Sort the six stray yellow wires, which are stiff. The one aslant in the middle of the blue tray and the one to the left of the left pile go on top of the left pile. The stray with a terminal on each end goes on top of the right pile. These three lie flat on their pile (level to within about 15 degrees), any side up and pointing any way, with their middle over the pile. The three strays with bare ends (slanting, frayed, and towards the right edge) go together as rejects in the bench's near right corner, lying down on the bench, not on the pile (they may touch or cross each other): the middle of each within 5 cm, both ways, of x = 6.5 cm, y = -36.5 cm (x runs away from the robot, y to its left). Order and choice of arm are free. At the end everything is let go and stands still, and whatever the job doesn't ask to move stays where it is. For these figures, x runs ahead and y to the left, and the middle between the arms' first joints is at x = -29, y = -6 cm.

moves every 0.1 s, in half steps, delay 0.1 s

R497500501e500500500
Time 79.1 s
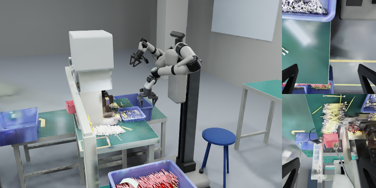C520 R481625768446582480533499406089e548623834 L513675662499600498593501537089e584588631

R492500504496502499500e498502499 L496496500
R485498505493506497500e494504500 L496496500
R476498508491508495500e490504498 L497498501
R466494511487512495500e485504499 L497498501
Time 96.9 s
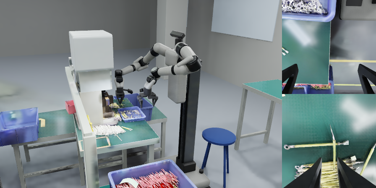C520 R456702746499600500522501402023e506626808 L513675662499600498593501537089e584588631

hold
hold
hold
R503506499
R503510499
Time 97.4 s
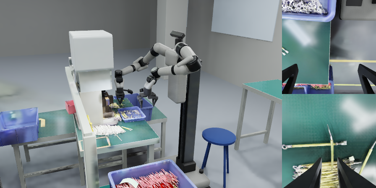C520 R456702745499600501522501403023e506627807 L513675662499600498593501537089e584588631

R503512499
R505512498
R503514497
R506514496
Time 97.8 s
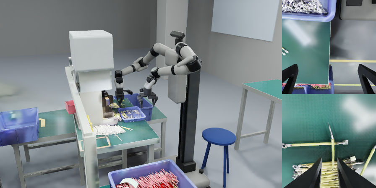C520 R455703745497600502522503403023e506627806 L513675662499600498593501537089e584588631

R505514498
R503512497
R503512497
R505512498
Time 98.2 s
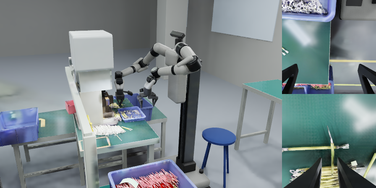C520 R455705745498600502522503403023e506629806 L513675662499600498593501537089e584588631

R505512498
R505512498
R503510497
R500500500500500500500
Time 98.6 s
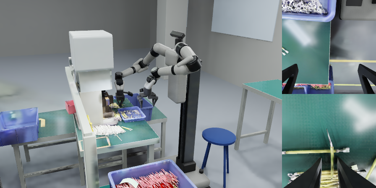C520 R456707745498600502523503403023e506630805 L513675662499600498593501537089e584588631

R500500500
R500498500
R501498503
R502498501
R500500500500500500477
R500500500500500500477
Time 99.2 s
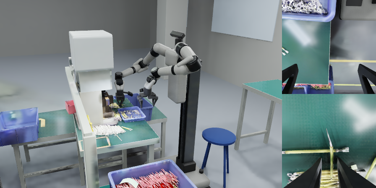C520 R456707745498600502523503403017e506630805 L513675662499600498593501537089e584588631

R500500500500500500489
hold
hold
hold
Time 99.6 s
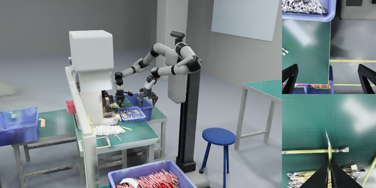C520 R456707745498600502523503403003e507629806 L513675662499600498593501537089e584588631

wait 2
R502486501
R501470503
R503458537498516499497
R501450571497534501497
R505472611502550501497
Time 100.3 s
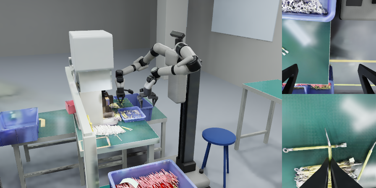C520 R457702746499600501520501402003e507626808 L513675662499600498593501537089e584588631

R510496626501560498497
R520514618500554496497
R515516608501546496497
R507526573501532498497
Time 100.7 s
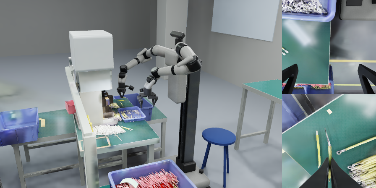C520 R458698771499600501478501403003e516611824 L513675662499600498593501537089e584588631

R505540544498520499497
R507540515496510499497
R503532510
R499514497
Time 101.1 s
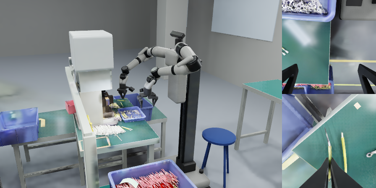C520 R459704779500600501466501406003e518608826 L513675662499600498593501537089e584588631

R500506494
hold
hold
hold
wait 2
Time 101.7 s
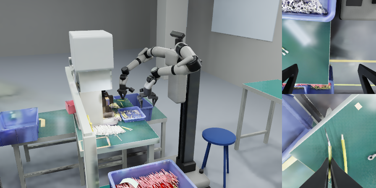C520 R459706779500600501465501406003e518609826 L513675662499600498593501537089e584588631

hold
hold
R500500500500500500523
R499498502500500500523
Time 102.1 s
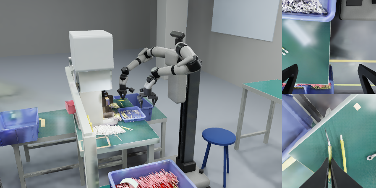C520 R459706778500600501465501406005e518609826 L513675662499600498593501537089e584588631

R500486500500500500518
R500474500
R499462485502518501500
R495454473502536501500
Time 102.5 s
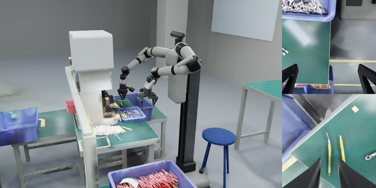C520 R459704778500600500462500407025e518608827 L513675662499600498593501537089e584588631

R502468456500548500500
R502486454503556499500
R508496450501556496500
R510496440497556497500
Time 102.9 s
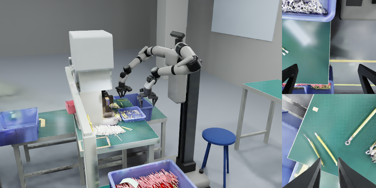C520 R458698771499600502431500427025e518607826 L513675662499600498593501537089e584588631

R507496443498552499500
R506496445498548499500
R505498446499540497500
R503498448499534497500
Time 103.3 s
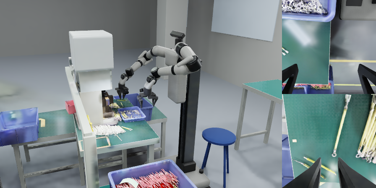C520 R459699762499600502410500455025e516615823 L513675662499600498593501537089e584588631

R501508451498520499500
R501516458498510499500
R504520478
R502516490
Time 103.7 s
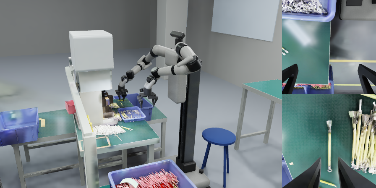C520 R459701753499600501404499471025e513624817 L513675662499600498593501537089e584588631

R501508498
hold
hold
hold
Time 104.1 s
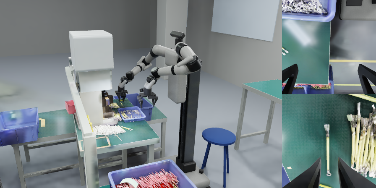C520 R458702752499600501404499472025e513626816 L513675662499600498593501537089e584588631

R503504497
R506508496
R504506495
R502506494
R503510497
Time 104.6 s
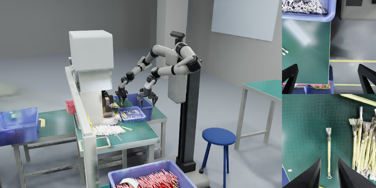C520 R459703751499600501404500472025e513626815 L513675662499600498593501537089e584588631

R503510497
R503510499
R503512499
R502512501
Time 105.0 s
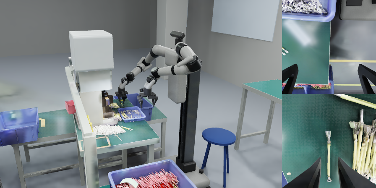C520 R459704750499600501404499471025e513628814 L513675662499600498593501537089e584588631

R503512499
R502510501
R503510499
R502512501
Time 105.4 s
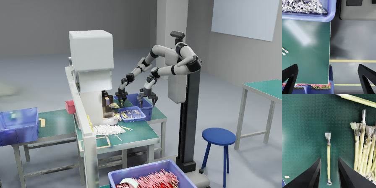C520 R459706750499600501404499472025e513628814 L513675662499600498593501537089e584588631

R503512499
R500500500
hold
R502498501
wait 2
R502498501500500500474
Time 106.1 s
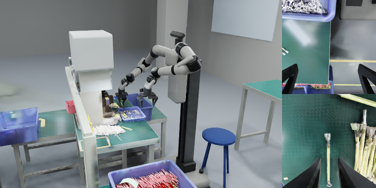C520 R459707750499600501404499472026e513629814 L513675662499600498593501537089e584588631

R502498501500500500474
R500498500500500500487
hold
hold
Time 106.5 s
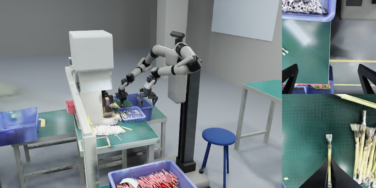C520 R459707750499600501404499472003e513629814 L513675662499600498593501537089e584588631

hold
R500484500
R500468500
R472450489504480501497
R439438479507462505497
R412456471508456507497
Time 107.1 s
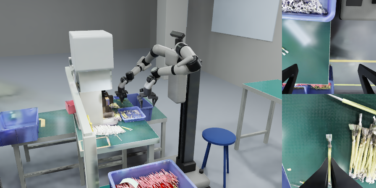C520 R459702749500600501406501466003e512626814 L513675662499600498593501537089e584588631

R409482464509454505497
R425506467505466504497
R443516470503478503497e470502450
R467518481501490503497e480498467
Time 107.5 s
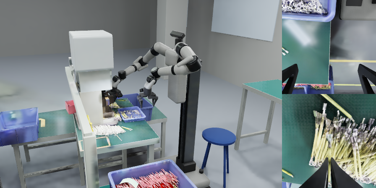C520 R442699744496600507421501439003e505625806 L513675662499600498593501537089e584588631

R482514487
R493506491
R497504497
hold
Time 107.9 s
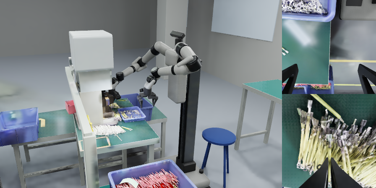C520 R439702743495600507422501437003e503625802 L513675662499600498593501537089e584588631

hold
R498500499500498500523
R498498499500498500523
R501486496500498500518
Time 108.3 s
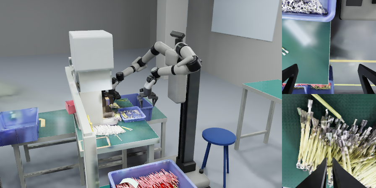C520 R439702743495600507423501436015e503625802 L513675662499600498593501537089e584588631

R505474493
R520470482498476499500
R530476477500456496500e494466511
R536490477498442493500e493468506
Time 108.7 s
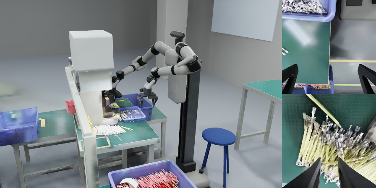C520 R441698739495600506431500428025e503623802 L513675662499600498593501537089e584588631

R531492475498438495500
R527496480498442495500
R527498478498442495500
R526502478499450497500
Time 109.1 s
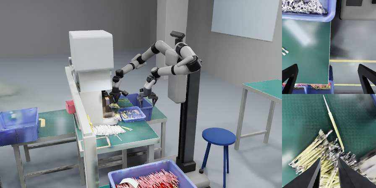C520 R448697734498600503469502405025e501619802 L513675662499600498593501537089e584588631

R528502472497456497500
R524512477497470497500
R518524481498482499500
R512526490500490500500
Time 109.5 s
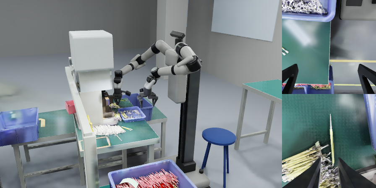C520 R453699730499600501495501400025e500620799 L513675662499600498593501537089e584588631

R509524493
R504516500
R504508501
hold
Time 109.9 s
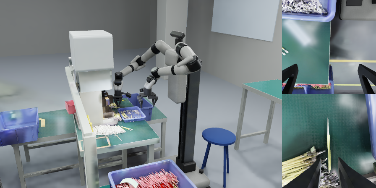C520 R453702729499600501498501400025e500622798 L513675662499600498593501537089e584588631

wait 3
R506504500
R511506500
R513506500
R511506500
R507506505
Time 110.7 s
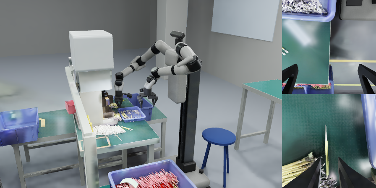C520 R456703728500600500499500400025e500622798 L513675662499600498593501537089e584588631

R509506504
R512506502
R510506502
R507506503
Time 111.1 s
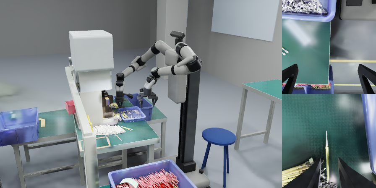C520 R457704728499600500499500400025e501623799 L513675662499600498593501537089e584588631

R507508503
R506510502
R506510502
R504508501
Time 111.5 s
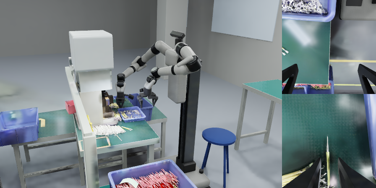C520 R459706729499600500499500400025e502623799 L513675662499600498593501537089e584588631

R500508500
R498508499
R499508502
R500500500
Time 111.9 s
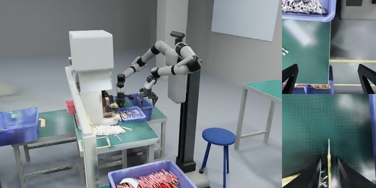C520 R459707729499600501499501400025e502624799 L513675662499600498593501537089e584588631

hold
R502498501
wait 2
R502500501500500500475
R502500501500500500475
R502500501500500500488
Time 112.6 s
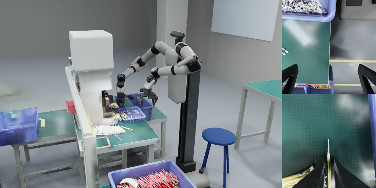C520 R459707729499600501499501400006e502624800 L513675662499600498593501537089e584588631

hold
R499488502
R499474502
R499456525
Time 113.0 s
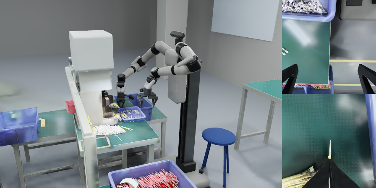C520 R460706729500600500499500400001e502623801 L513675662499600498593501537089e584588631

R494446551
R486462593
R488482617
R491494625
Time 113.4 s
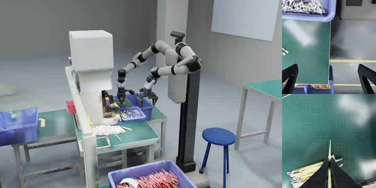C520 R460698740500600500500500400003e504615808 L513675662499600498593501537089e584588631

R494498619
R495506599
R496512584502498501497
R496526556
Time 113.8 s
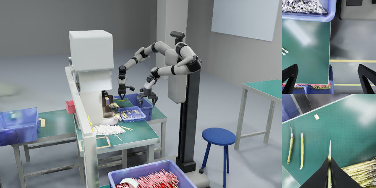C520 R460699762500600501499501400003e510607818 L513675662499600498593501537089e584588631

R496536535
R497530514
R498520499
R493506495
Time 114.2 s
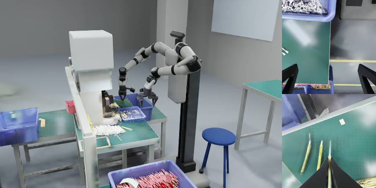C520 R460705769500600502500502400003e511608819 L513675662499600498593501537089e584588631

R493500497
R494498500
R494498500
R494498500
R494498500
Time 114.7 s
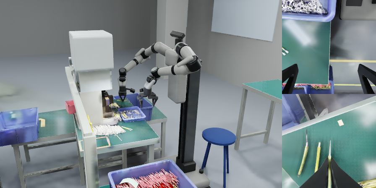C520 R460706768500600501500501400003e511609818 L513675662499600498593501537089e584588631

R496498499
hold
hold
R498498499500500500521 L490504509500502500460
